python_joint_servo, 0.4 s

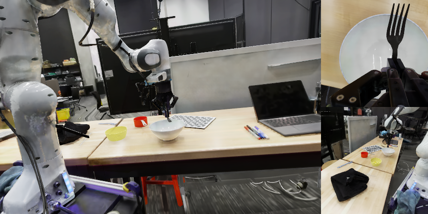R joints -20 5 -12 -132 1 138 116, 445 -281 122, 2 0 -100, 50 -86 1, 8. Camera -378 -590 367, 90 37 -23, 35 -93 -12
arm.servo_j([-0.356, 0.084, -0.209, -2.298, 0.023, 2.406, 2.024])
arm.gripper.move(0.008)

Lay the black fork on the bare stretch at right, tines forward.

arm.servo_j([-0.402, 0.228, -0.256, -2.122, 0.061, 2.354, 2.105])
arm.gripper.move(0.000)
